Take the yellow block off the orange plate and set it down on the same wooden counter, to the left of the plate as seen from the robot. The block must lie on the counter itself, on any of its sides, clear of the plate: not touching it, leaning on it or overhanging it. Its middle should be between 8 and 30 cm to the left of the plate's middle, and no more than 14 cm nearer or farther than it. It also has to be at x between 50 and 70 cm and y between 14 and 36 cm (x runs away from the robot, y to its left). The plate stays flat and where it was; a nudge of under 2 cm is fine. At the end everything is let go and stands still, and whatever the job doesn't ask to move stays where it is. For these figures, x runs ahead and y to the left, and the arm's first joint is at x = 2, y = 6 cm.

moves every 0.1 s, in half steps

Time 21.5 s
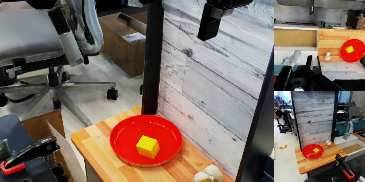C535 R510534338492599508437489577087e408433292

R497522520500510500483
R494544540500518500483
R491562557498524500487
R489574569500528500500
R491576573500530500500
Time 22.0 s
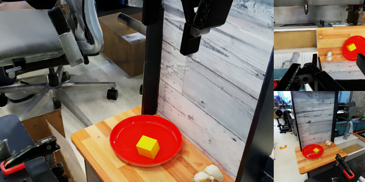C535 R509542345493600507445491583071e411433295

R491576573500532500500
R493556556502524500500
R493556556502524500500
R493558558502526498500
R492566566502530498500
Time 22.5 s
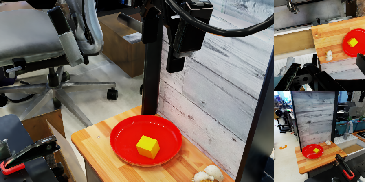C535 R508554355495600507459492591071e417434301

R492556555502524500500
R492560555502524500500
R493562558502526500500
R492568564500530500500
R494556554500524500500
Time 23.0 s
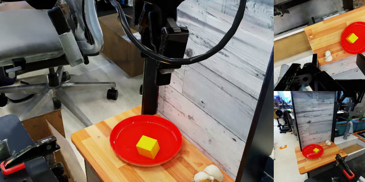C535 R506565365497600507472492596071e424436307

R493560556500524500500
R499562559502526500500
R500568567502528500500
R501554557502524500500
R503558561500524502500
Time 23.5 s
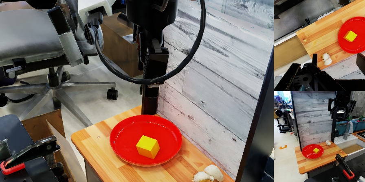C535 R504577373498600507486493599071e431440314

R504562563500526502500
R506570570500530500500
R505558557500524500500
R505564557500524500500
R507568560500526500500
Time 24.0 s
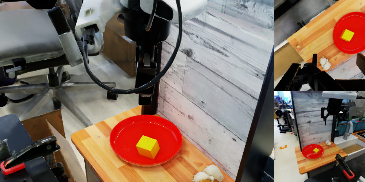C535 R503586382499600507499493600071e437444322

R508574564500528500500
R508562554500522500500
R510566554498522500500
R512570554498526500500
R513576561498530498500
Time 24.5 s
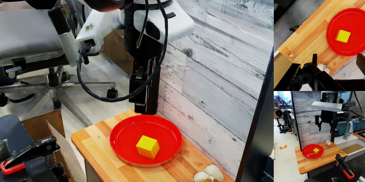C535 R503599392500600507514494599071e443453332

R513564548498524498500
R513570548498524500500
R517574549500526500500
R518576551500528498500
R517568545500524498500
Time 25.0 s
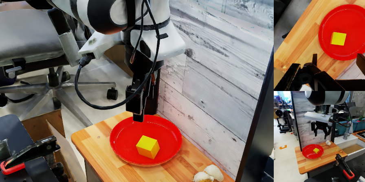C535 R503610399500600506527494596071e447461340

R516564539498522498500
R517556533498520500500
R520548527498518498500
R518540525500516498500
R517534521500514498500
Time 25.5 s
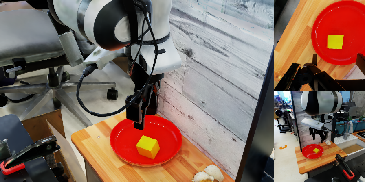C535 R505620404501600505536495593071e449470347

R513530518500512500500
R512526516500510500500
R512524514500510498500
R510524514498510498500
R510522514498510498500
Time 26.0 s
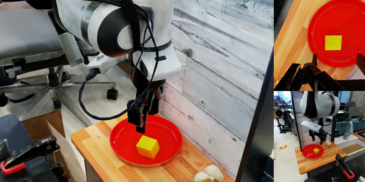C535 R506624406502600505541495591071e450474349

R508516511498508498500
R507512509500506500500
R505508507
R505504505
R505504505
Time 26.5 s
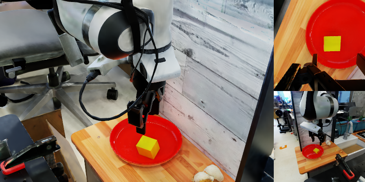C535 R507626407502600505542495590071e450475350

R505504505
R504504503
R502504502
hold
hold
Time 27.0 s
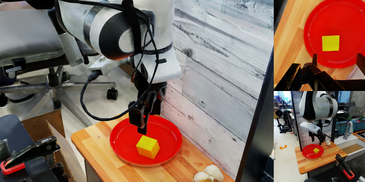C535 R507626407502600505544494590071e450476351

hold
hold
hold
hold
hold
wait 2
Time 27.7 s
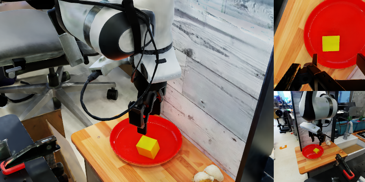C535 R507627407502600505544495590071e450477352

hold
R500528500
R500552500
R502558502
R505566505
R509564509
R510558514
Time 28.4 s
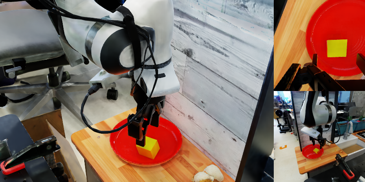C535 R506636406501600503544497590071e452483354

R508552513505500497500
R508540513505500497500
R506532513505500497500
R506528515507500497500
R506526515507500497500
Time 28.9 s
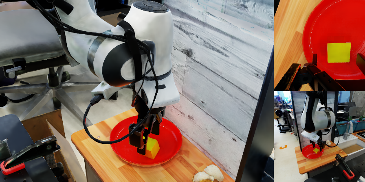C535 R507642406501600502544497590071e453488355

R504526513507500497500
R504526511
R504524511
R504518511
R502514510
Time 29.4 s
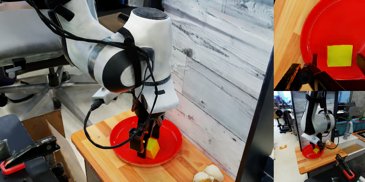C535 R507645406501600503544497590071e454491356

R502508510
R503506509
R503506509
R503506509
R501506506
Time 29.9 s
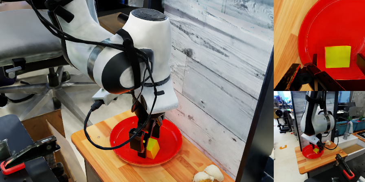C535 R507645407502600504544495590071e454492356

R502504502
hold
hold
hold
hold
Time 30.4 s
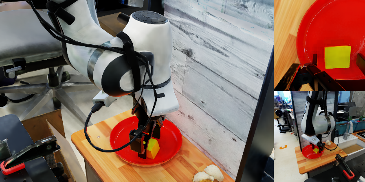C535 R508646407502600505545494589071e455492356

hold
hold
hold
R500500500498498500460
R500500500498498500460
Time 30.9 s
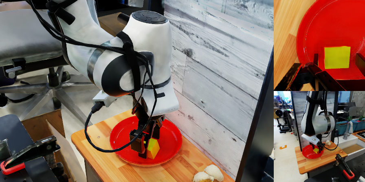C535 R508646408502600505544494590063e455492356

R498500500498500500460
R498500498498500500460
R498500498498500500460
R498500498498500500460
R498500498498500500460
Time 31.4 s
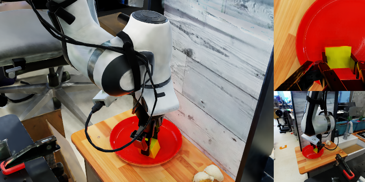C535 R508646408502600505544494590041e455492356

R498500498498500500460
hold
hold
hold
hold
R498474498
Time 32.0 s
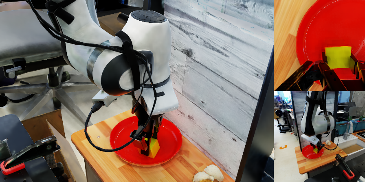C535 R508646408503600505543494590041e454492356

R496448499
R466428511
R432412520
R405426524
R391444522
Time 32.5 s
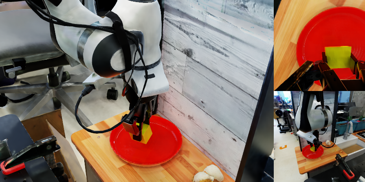C535 R501637413503600505542494590041e449485357

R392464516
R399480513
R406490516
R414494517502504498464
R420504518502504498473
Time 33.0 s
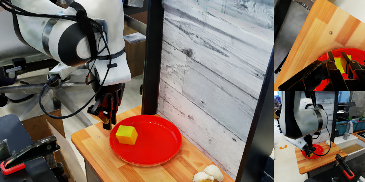C535 R483636418501600503542497591019e440481361

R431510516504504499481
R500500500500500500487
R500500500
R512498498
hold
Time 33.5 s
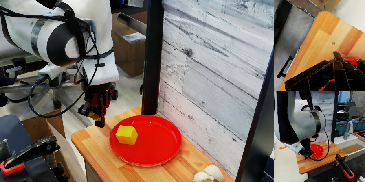C535 R477637419502600502542497591000e436482363

hold
R497500504
R516482502502492502540
R532464501504484503540
R553458500504480503540
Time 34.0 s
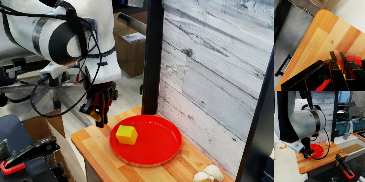C535 R479636420502600503539497592016e437481362

R563456496504480503540
R559462495502482502540
R547470495502484502540
R535480499502486502534
R524486500502486502525
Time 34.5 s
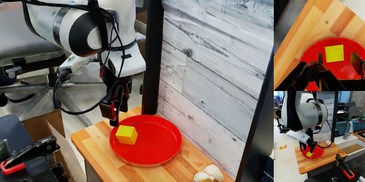C535 R489632419501600504532496595058e441479359

R520488501502486502517
R520490501502488500508
R520492501504488501500
R520494501502488500500
R520494501502488502500
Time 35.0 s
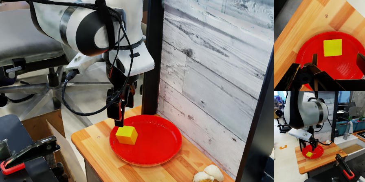C535 R493631419501600504527496596071e443480358

R516494500502492502500
R512496502502494502500
R508498503
R504498503
hold
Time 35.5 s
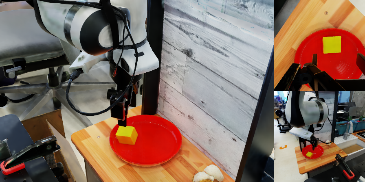C535 R494630419501600505526495597071e445480357

hold
R504500501
R504500501
hold
hold
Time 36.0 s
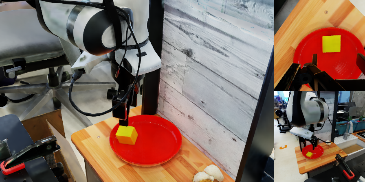C535 R495630419500600505524495597071e446480356

hold
hold
hold
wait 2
R498526502
R497544504496500499500
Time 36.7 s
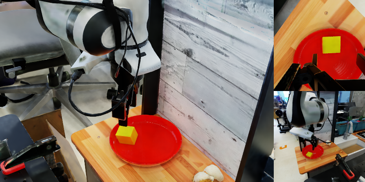C535 R494631419500600505524495597071e446480357

R497548504
R499552506
R501548508496500499500
R502542510
R502536510
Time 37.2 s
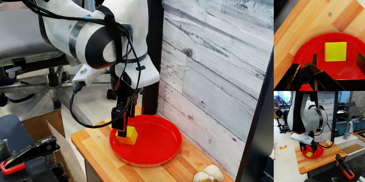C535 R493639419498600503523498597071e447487359

R503526509
R501522506496500497500
R501520506
R501520504
R504522503496500497500
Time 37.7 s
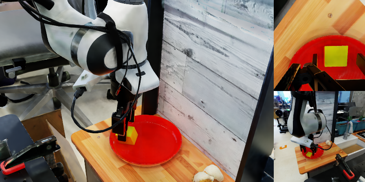C535 R493643419498600502522498597071e448491360

R504520501
R506514501
R506508503
R506504501
R504500501
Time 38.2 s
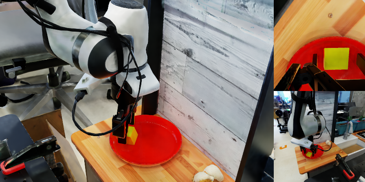C535 R493645419498600502522499598071e448493361

hold
hold
hold
hold
hold
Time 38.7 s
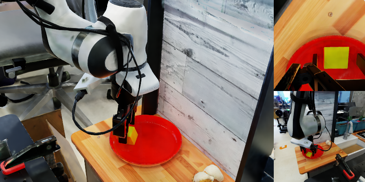C535 R494645419499600501522499598071e447493361

R500502500498502500460
R502502500500502500460
R502502500500502500460
R502500500500500500460
R500500500500500500460
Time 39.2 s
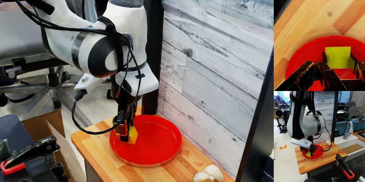C535 R494646419499600500523500597041e447493362

R500500500500500500460
R500500500500500502460
R500500500500500502460
hold
hold
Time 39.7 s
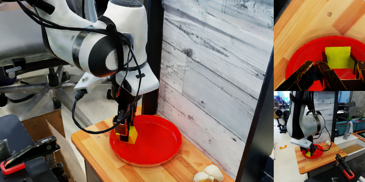C535 R494646420499600500523500597041e447492362

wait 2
R500476500
R498452500
R474428500
R445406500
R413422497
R390444491
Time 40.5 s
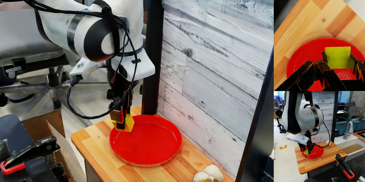C535 R490637423499600501523500597041e444487361

R389468487
R401496485
R421512486
R437518486
R459512490
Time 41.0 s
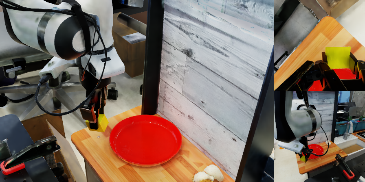C535 R474638422498600498522502598041e437483363

R475516494
R484520496505502497490
R488524498505502497490
R488524500504502499490
R488520502504502499490
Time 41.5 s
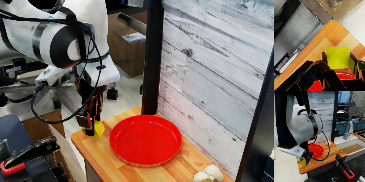C535 R472642420498600498521503598041e437485364

R491518507506504499490
R492518511506504499490
R492518511506504499490
R494516511506502499490
R494510511506502499490
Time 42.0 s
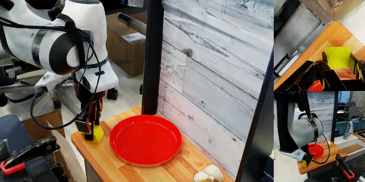C535 R472645420498600498522503598041e437488365

R494506511506502499490
R494502511506502499490
R494500511506504499490
R494500511506504499490
R495500507
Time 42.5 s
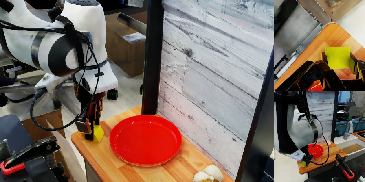C535 R471646421499600500523501597041e437488365

R495500503
hold
hold
R499498496
R499498496
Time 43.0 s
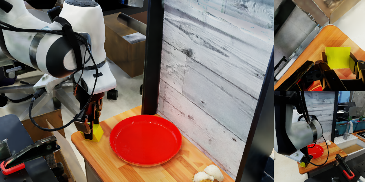C535 R471646422499600501524499597041e437489365

R499498494
R501498494
R501498496
R501498496
R501498496
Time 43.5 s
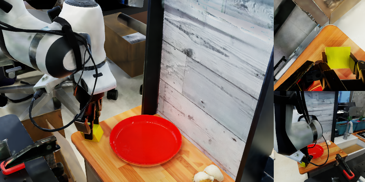C535 R471646422499600501523499597041e437489366

R501498496498498500530
R501498496498500500530
R501498496498500500530
R500496498498500500522
R500496500500500500514
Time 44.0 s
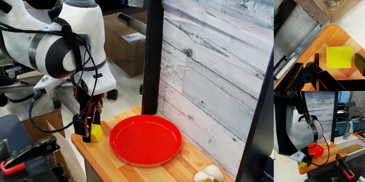C535 R471646421499600500523500597068e436489366

R500496502500500500506
R500496502
R500496502
hold
hold
hold
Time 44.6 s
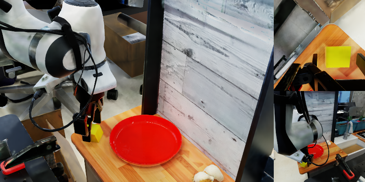C535 R471646421500600501523499597071e436488366

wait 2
R498474498
R498446498
R498412498
R497386495
R495376493
R493378491
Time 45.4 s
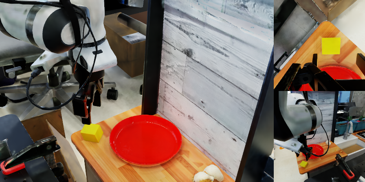C535 R472630423500600501522499597071e433477362

R494414489
R494452487
R496484487
R500502490
R501506496
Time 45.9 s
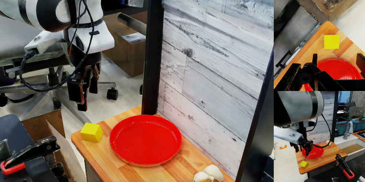C535 R471622421499600501523500597071e431469357

R504506501
R504504503
R504504503
R503504505
R503504505
R503504505
R503504505
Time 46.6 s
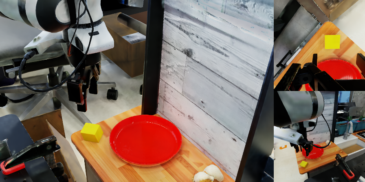C535 R470622421499600500523500597071e431469358

R504504503
R506504503
R505502505
R503502505
R503500505
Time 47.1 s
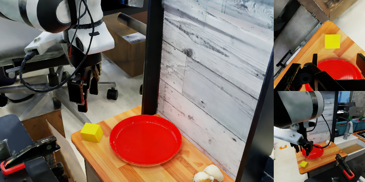C535 R471622421499600500523500597071e431470358

R501500504
hold
hold
hold
hold
